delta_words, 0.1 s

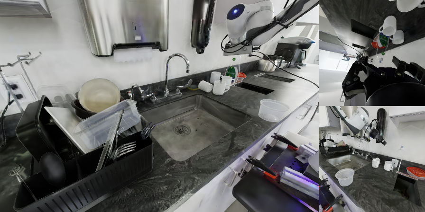R 520 118 902, 55 57 61, -80 16 57, 84. Camera 393, -1 49 87, 100 2 0

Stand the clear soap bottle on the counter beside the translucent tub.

R right 14 down 13 away 44 tipaway 7 cw 3 tipleft 3
